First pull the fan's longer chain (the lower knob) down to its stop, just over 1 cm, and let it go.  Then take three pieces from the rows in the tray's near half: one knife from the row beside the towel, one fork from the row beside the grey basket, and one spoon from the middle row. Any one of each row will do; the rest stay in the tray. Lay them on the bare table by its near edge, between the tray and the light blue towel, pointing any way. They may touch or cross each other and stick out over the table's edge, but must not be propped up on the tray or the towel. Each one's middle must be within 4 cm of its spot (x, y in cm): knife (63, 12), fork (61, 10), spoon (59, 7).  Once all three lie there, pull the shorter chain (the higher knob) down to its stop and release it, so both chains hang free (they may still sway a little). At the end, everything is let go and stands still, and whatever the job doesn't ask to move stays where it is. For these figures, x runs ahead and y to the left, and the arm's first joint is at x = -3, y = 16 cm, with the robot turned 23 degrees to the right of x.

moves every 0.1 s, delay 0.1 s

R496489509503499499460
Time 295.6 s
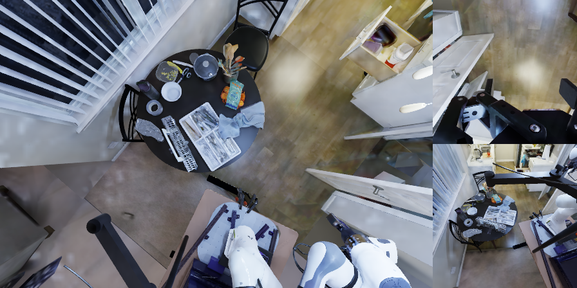C587 R635691178530595510424517563088e522613096

R492477518506498497460
R486459532512496495460
R479443543516495494470
R472430551520494492485
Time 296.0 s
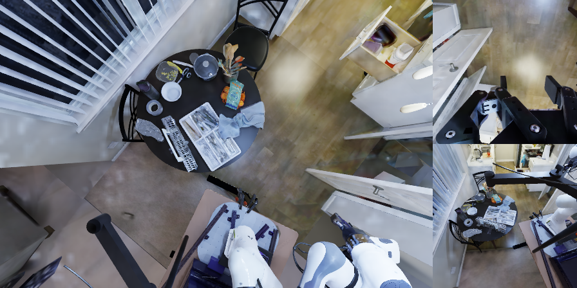C587 R634684184533593517422516561047e521614094

R469424554522494492494
R467422556524494491500
R468422556524494492500
R468423556524493492500
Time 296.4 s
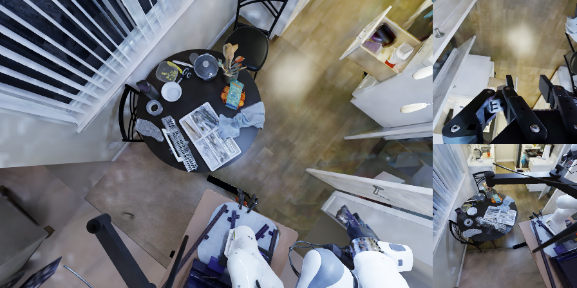C587 R627665199539585536420512559040e519617088

R469424556524493492500
R469424556524493493500
R469424556523493493500
R469424555523493493500
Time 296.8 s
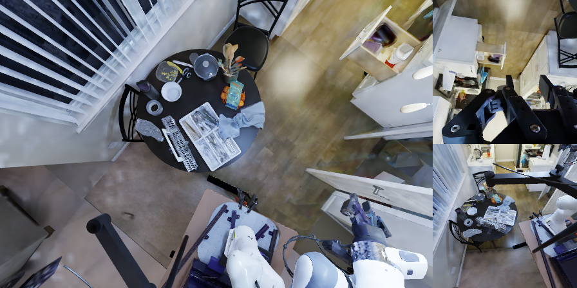C587 R619643216543569558416507554040e521619085

R470424556523493493500
R472425557523493493500
R474425560522493494500
R475426562522493494500
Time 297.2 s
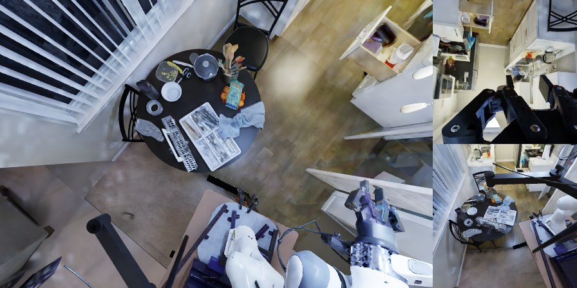C587 R610620230544549575413504548040e524618085

R476425564521493494500
R478430562520494495500
R480434559519494495500
R484444550516495497500
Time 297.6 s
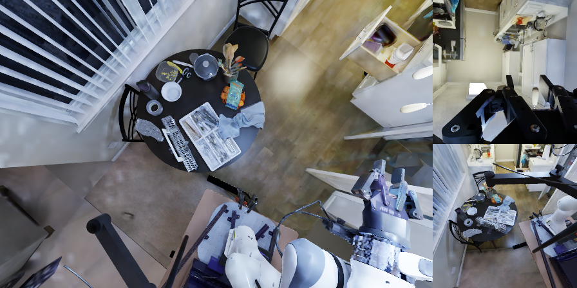C587 R603600246542528587410503543040e528614092

R487452542513496498500
R492467529509497499500
R495478518506498501500
R497487510504499502500
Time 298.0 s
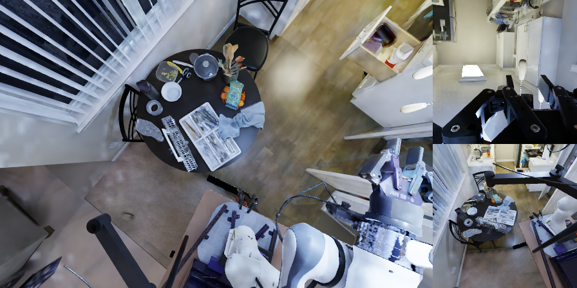C587 R599588257539516591408503539040e532610100

R497490506503499502500
R497491505503500502500
R497492505502500502500
R498494505
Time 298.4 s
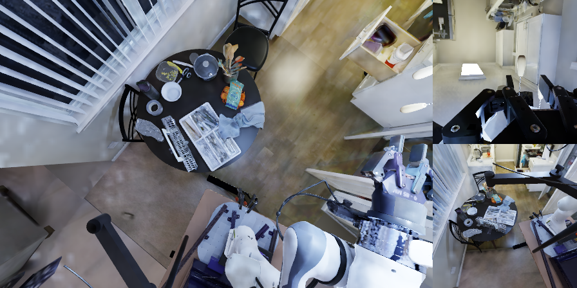C587 R599587257539515591408502539040e532610101

R500496504
R501499503
R502500501
hold
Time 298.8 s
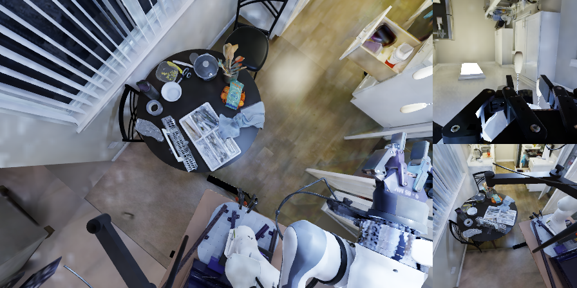C587 R598585259538514591408500539040e532609102

R502500498
R501500498
hold
hold
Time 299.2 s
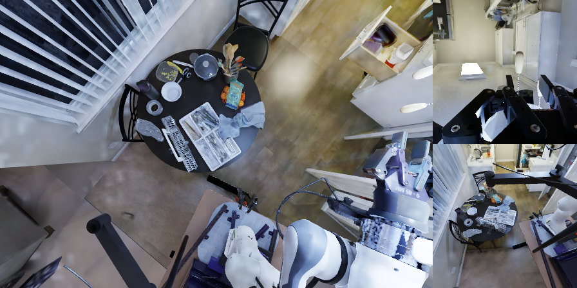C587 R599585259539514591408500539040e532609102

hold
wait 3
R503503508
R507505517
R512507530
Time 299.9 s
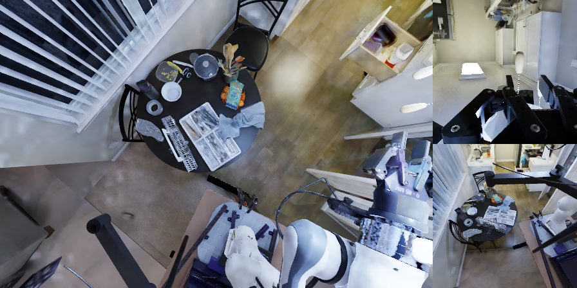C587 R599586259539515591408500539040e533609103

R517508541
R519506546
R519504546
R516502541
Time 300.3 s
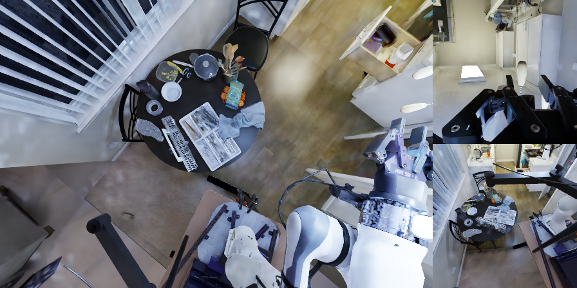C587 R603590270539516591408500539040e536607112

R514499534
R509497522
R505495513
R502495506502499499460
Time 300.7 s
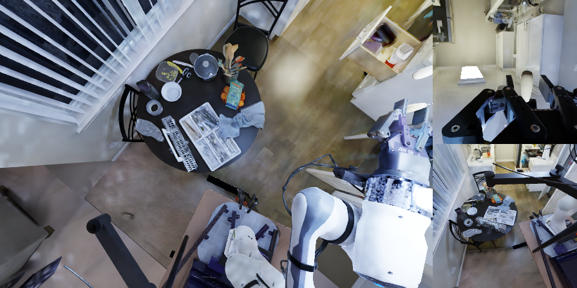C587 R606591277539516591408500539040e539606120

R501495503502499499460
R500496502502499499461
R500497502501499499477
R500498502501499499485
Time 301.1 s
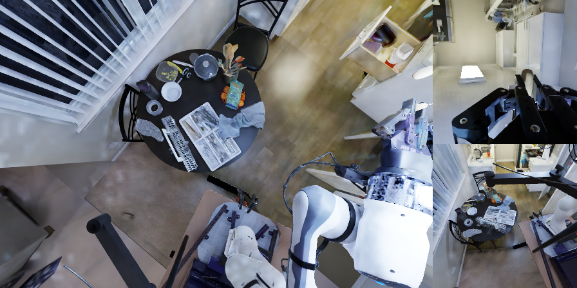C587 R607590278539515591408499539015e540606120

R500498502501499498485
R500498501501500498485
R499498501
R499498500
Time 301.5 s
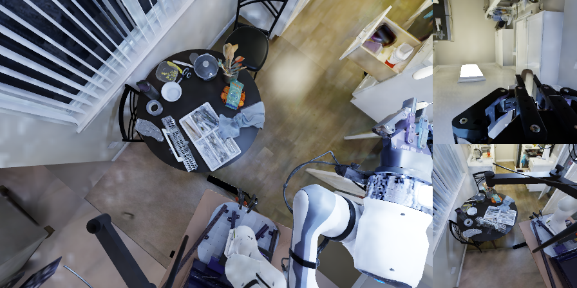C587 R607590278538514591408499539015e540606121

R499498500
R499498499
R499502500
R499507499
R499511499
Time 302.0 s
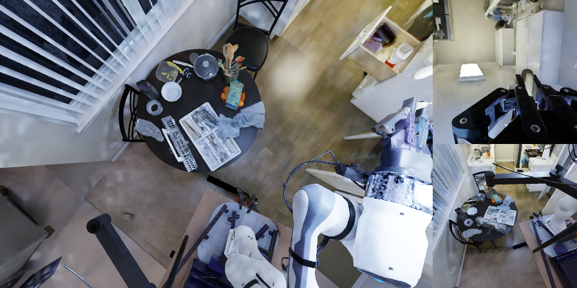C587 R607590278539514591408500539015e540606121

R499516499
R498516498
R499516498
R499516498
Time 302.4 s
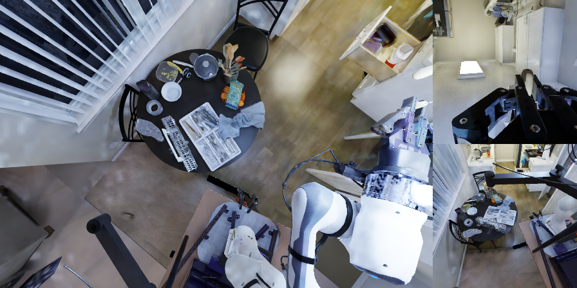C587 R607590279539512592408500539015e540606122

R499516498497500501490
R499516498497500501490
R499516498497500501490
R499516498497500501490
R499516498497500501490
R499514498497500501490
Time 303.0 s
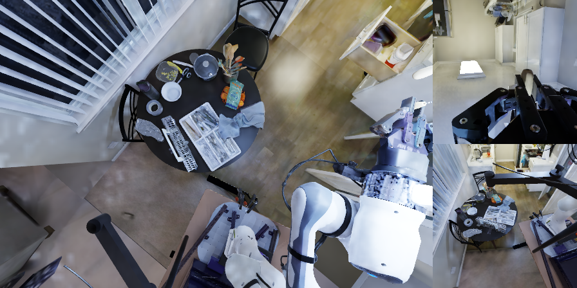C587 R607591279539512591408500539015e540606122

R499510498
R499506497
R500504497
R500504497
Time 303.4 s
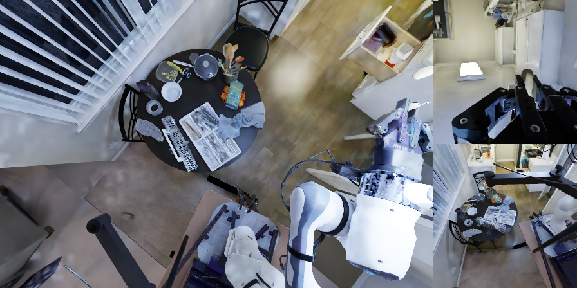C587 R607593279538513591408500539015e540606121

R500504498
R500504498
R500504498
R500504498
R500504498
R500504498
R500504498
R500504498
R500495498
R500487498
R500487498498500500521
R500487499499500500521
R501489500499500500521
R501488501500500500512
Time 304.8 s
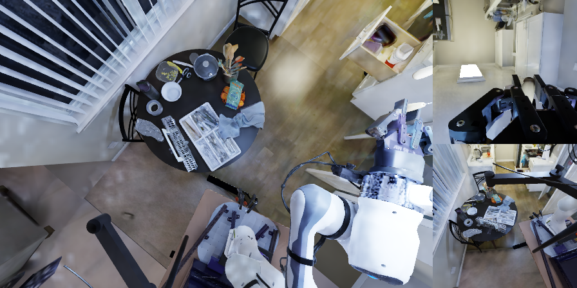C587 R606593278538515591408500539030e540606120

R501484500
R501482500
R501482500
R501485500
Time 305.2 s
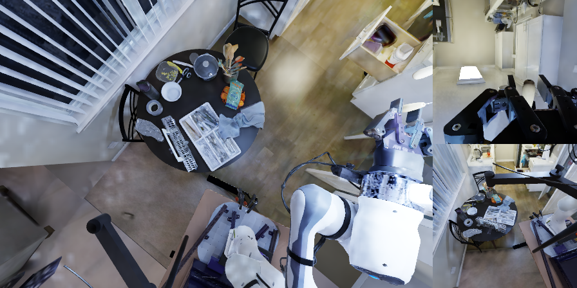C587 R606593278538516591408501539036e540606120

R501491501
R501496501
hold
R497500489
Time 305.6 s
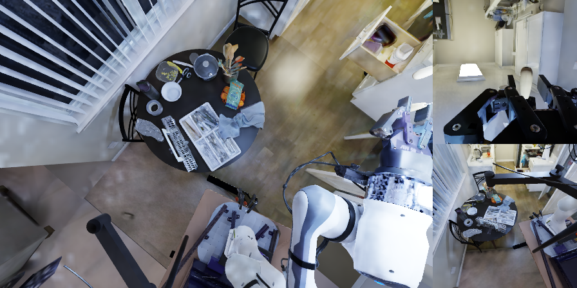C587 R606589278538515591408501539036e540606120

R492498477
R481507460498500501500
R471518445495500502500
R464548449489500505477
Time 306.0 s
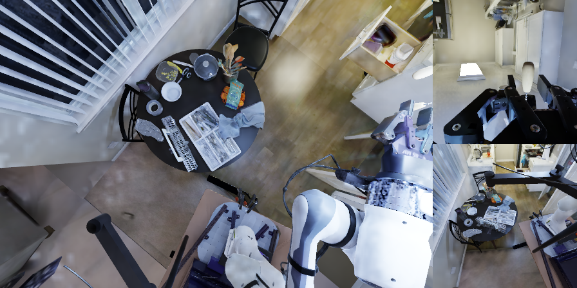C587 R605588274538515591408501539036e538606117

R461572458485499506477
R463591471482500508478
R468599482481501508494
R472600488480501508500
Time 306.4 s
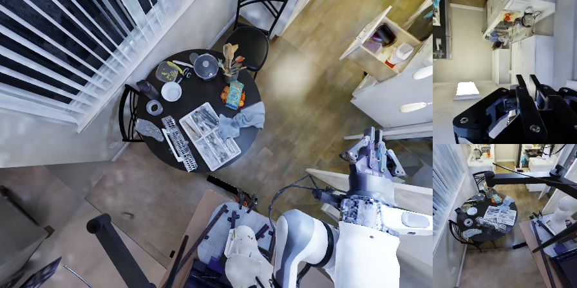C587 R593610264534534588407500536013e532609104

R475597490480502507500
R476594490480502507500
R476592490480502507500
R476591491481501507500
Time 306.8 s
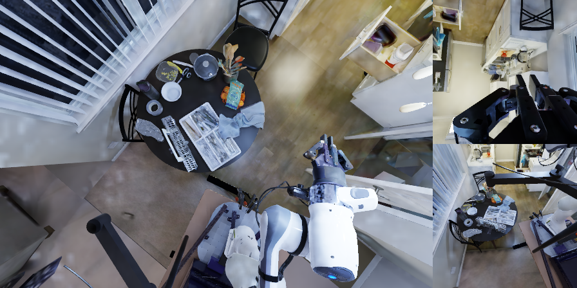C587 R584639263530556578407500536013e530609104

R477591493481501507500
R477593496482500507500
R476594498482499507500
R475595500483497506500
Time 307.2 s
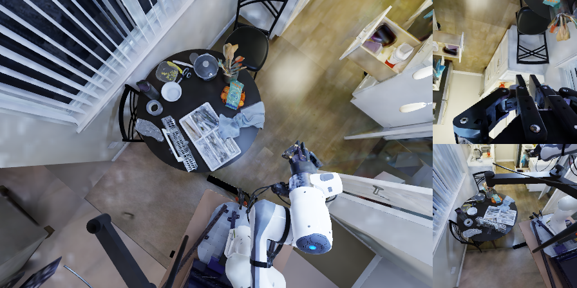C587 R577666260525572565406501534013e530608108

R473595501484496506500
R472594502485495506500
R472594502486495506500
R472593503487493506500
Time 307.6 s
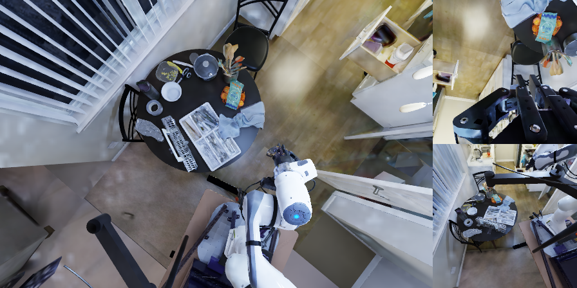C587 R570691259518583553405502530013e534607116

R472593503488492505500
R472594504489491505500
R473594504490490505500
R472595504491489505500
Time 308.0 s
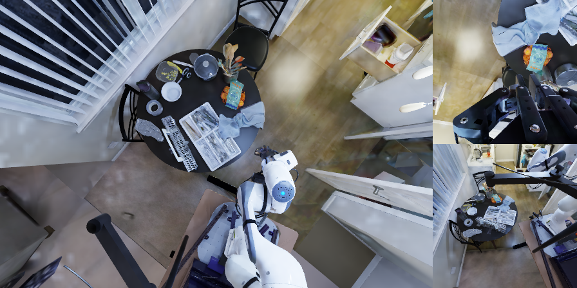C587 R562721259509591539402501521013e540607134

R472595504492488505500
R471594504492487505500
R471594506493486505500
R471593507494486505500
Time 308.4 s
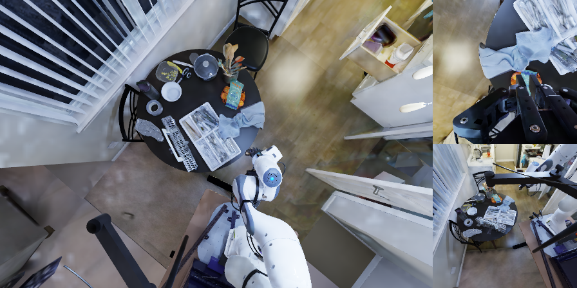C587 R555746257502595531400499509013e545611151

R471594508495485505500
R472595508496485505500
R473595508496484505500
R473595508497482505500
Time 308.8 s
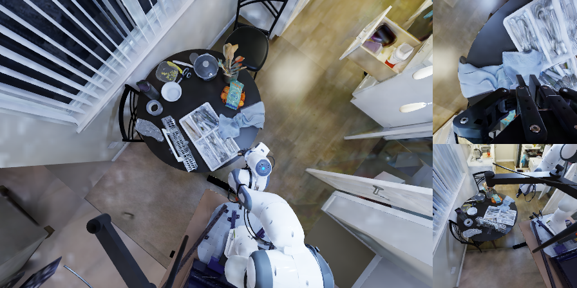C587 R545776257493597521401495491013e551626175

R472595508498481505500
R471595508499481505500
R470595508499481505500
R470594508499482505500
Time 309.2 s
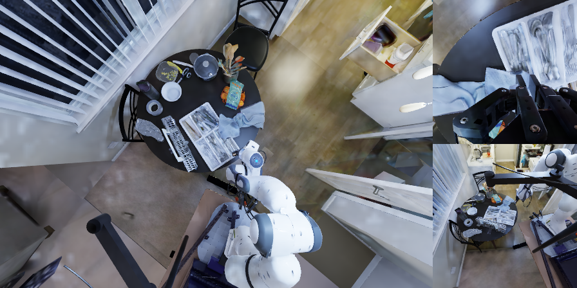C587 R538804256486598514405491471013e556646191

R469594508499482505500
R470587508500483505500
R471581507500484505500
R475565506500488504500
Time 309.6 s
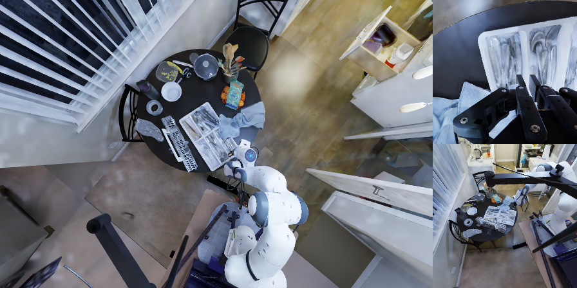C587 R532827256482598508411487457013e559666200

R479552506499490504500
R484531506500494503500
R488514506500497503500
R491503504
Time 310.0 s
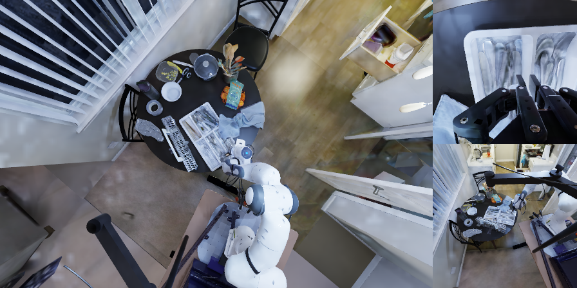C587 R528843258479598505416485448013e559682203

R492498502
R493498500
R493498498
R494499498
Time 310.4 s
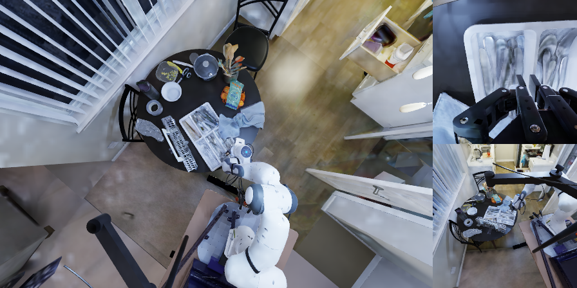C587 R527843259478598505416484448013e559684203

R496499497
R498500497
R500500497
R500500497
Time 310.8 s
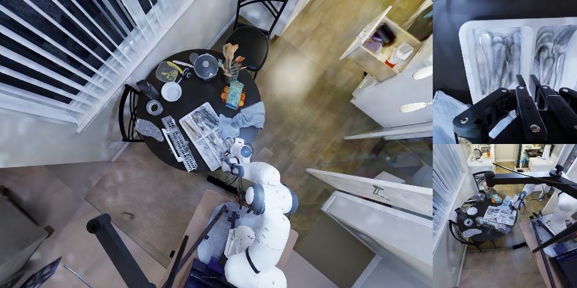C587 R526843259477597505416483448013e560684203

R500500497
hold
hold
hold
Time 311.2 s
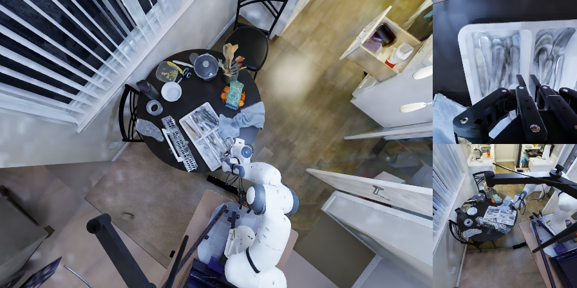C587 R526843258477597505416483448013e560684203

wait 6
R494502512504500501500
R488505522508501504500
R482510532511502506500
R479516538512503508500
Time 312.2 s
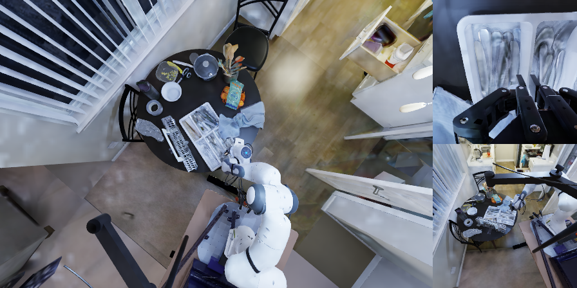C587 R523842262475596511417484447013e561686203

R479521543513503509500
R479523546514504509500
R484527539511504508500
R489530530509503506500
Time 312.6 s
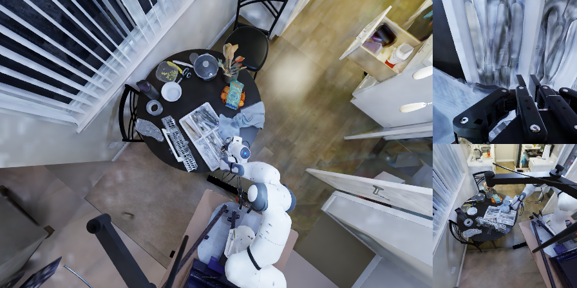C587 R517845272467592523417484447013e563696202

R494531520505503503500
R497530514504502502500
R498526510
R498523509
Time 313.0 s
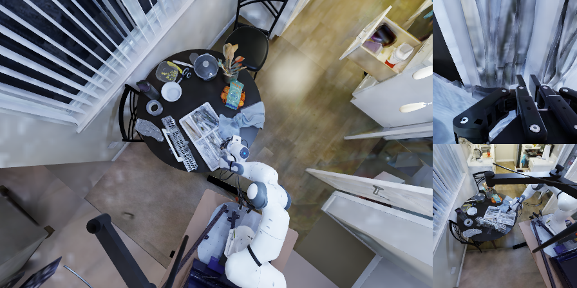C587 R515852275465590526417483447013e563705200

R499519507
R498517506
R499515505
R499514504
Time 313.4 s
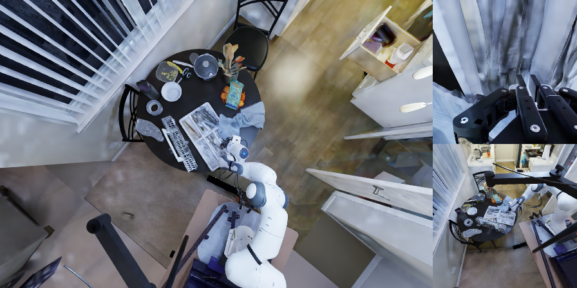C587 R515855276465590528416484448013e563710199

R499514503
R499515503
R498513503
R498511503
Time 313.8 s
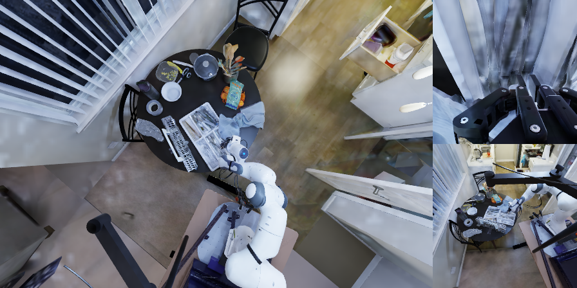C587 R515856276465589528416484448013e562711199

R498510502
R499509502
R499509502
R499509501
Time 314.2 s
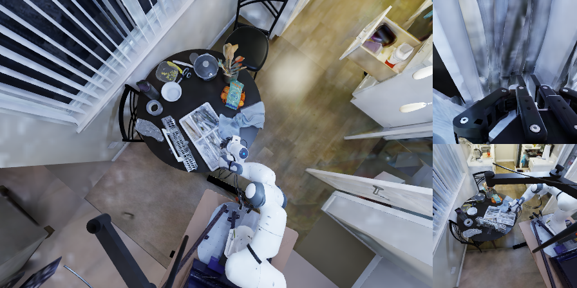C587 R515857277465589529416484448013e562713198

R500507500
R500506499
R501505498
R501504497
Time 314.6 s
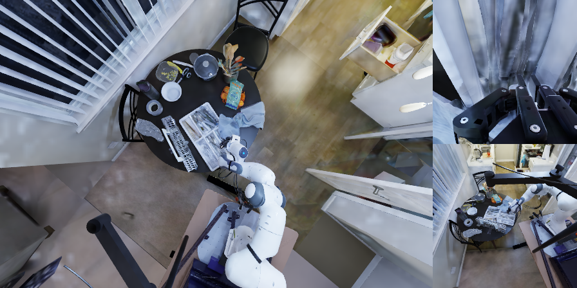C587 R515858278465589529416484448013e562714198

R501502497
R501502497
R501502497
R501502497
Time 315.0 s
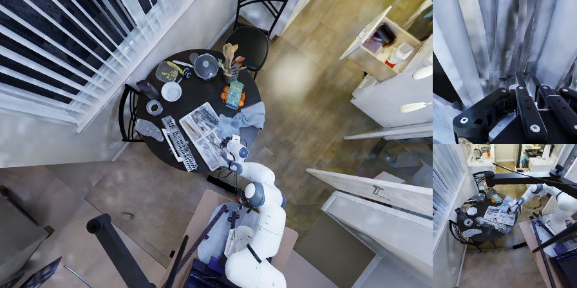C587 R515858278465589528416484448013e562715198

R501502497
R501502497
R501501497
R501501497
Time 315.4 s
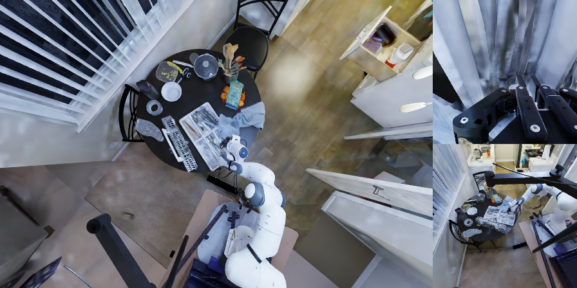C587 R515858278465589528416484448013e562715198

R501501497
R501501497
R501501497
R501501497499500499487
R501501497499500499487
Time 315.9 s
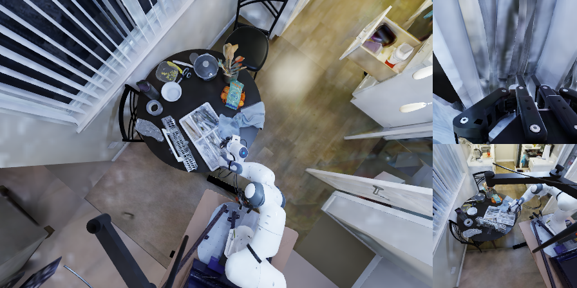C587 R515858278465589528416484448013e562715198

R501501497499500499488
R502501498499500499489
R502501498499500499489
R502501498499500499489
R502501498
R502501498
R502501498
R502501498
R502496499
R503490500
R504487499496500498490
R505483499494499496490
R505480499492499495490
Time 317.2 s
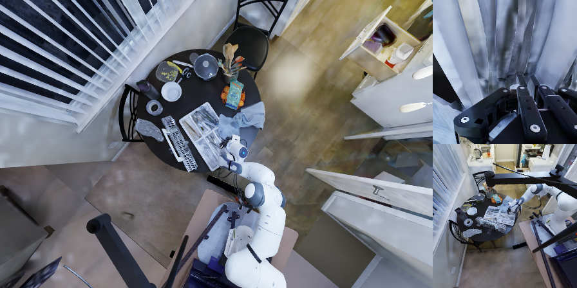C587 R515858278465590527417484447011e561714198

R505477499491500494490
R504474500490501495490
R503473500490501495490
R504471498490502495490
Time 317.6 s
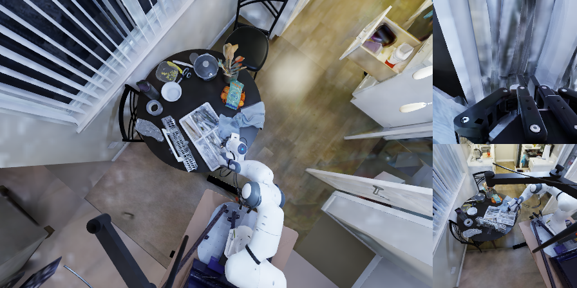C587 R516857277469593520418484445011e558710200

R505470497491502495490
R508472491493503496490
R511473485495503498490
R516475475497503499490
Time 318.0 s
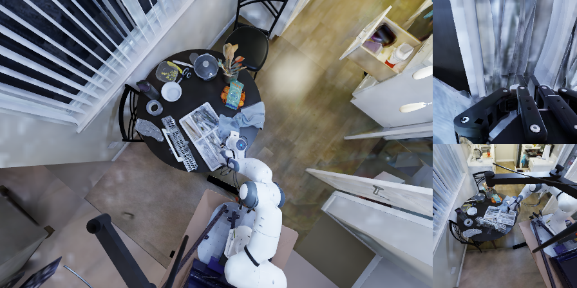C587 R518855275474596512418484445011e556704202

R520475468498503500490
R525474460499504501490
R529472453500504501490
R527471456501503501490
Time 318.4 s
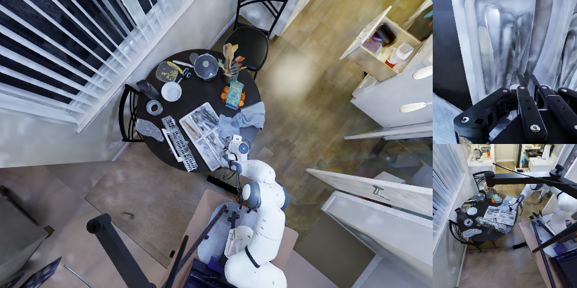C587 R525854264475596509417484447011e560698202

R524472459
R514474472
R507476485
R502478494
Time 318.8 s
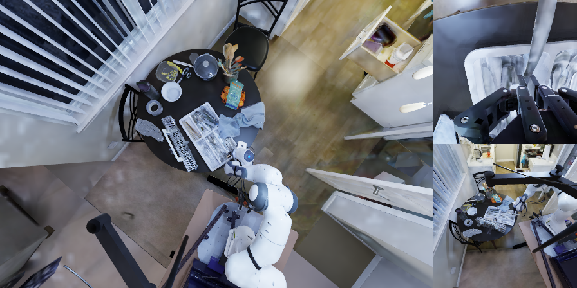C587 R531852254475596509416483448011e565693202

R500479500
R500480502
R500480502
R500481502
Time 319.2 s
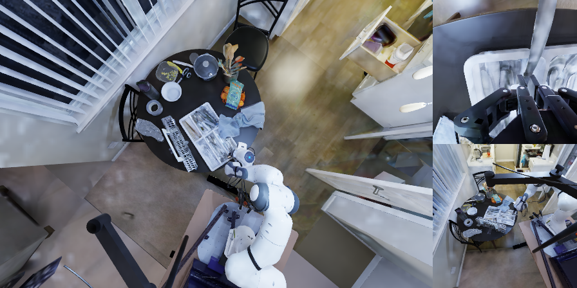C587 R531851254475596510416484448011e565691202

R500485500
R499491498
R499497498
R498501499
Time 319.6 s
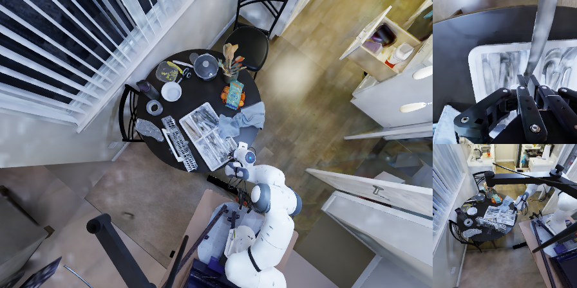C587 R531846254475596510417484447011e566688202

R498503500
R498504502
R498503503
R498503503
